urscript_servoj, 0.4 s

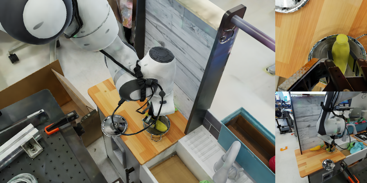R joints 19 61 -12 -100 27 159 55, 604 54 27, 0 0 -100, 93 38 0, 28. Camera 260 -361 884, 33 52 -78, 84 -54 0
servoj([0.3260, 1.0627, -0.2069, -1.7413, 0.4782, 2.7709, 0.9660])
rq_move(171)

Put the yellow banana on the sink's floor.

servoj([0.3398, 0.8931, -0.2323, -1.8785, 0.4462, 2.7359, 0.9612])
rq_move(255)
